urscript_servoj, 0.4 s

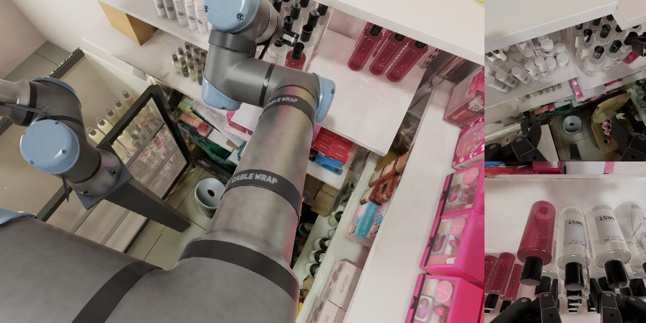R joints 121 -70 95 -158 -98 -172, 597 167 170, 65 23 -72, -34 94 0, 44. L joints 72 -126 113 -102 -82 -17, 371 365 302, 46 0 -89, 1 -100 1, 88. Camera 189 -182 645, 23 28 -93, 77 -64 0
servoj([2.1088, -1.2274, 1.6594, -2.7635, -1.7084, -3.0098]) # right
rq_move(127) # right
servoj([1.2566, -2.2050, 1.9649, -1.7811, -1.4289, -0.3005]) # left
rq_move(0) # left

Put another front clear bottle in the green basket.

servoj([2.1051, -1.1659, 1.6303, -2.7949, -1.7057, -3.0124]) # right
rq_move(128) # right
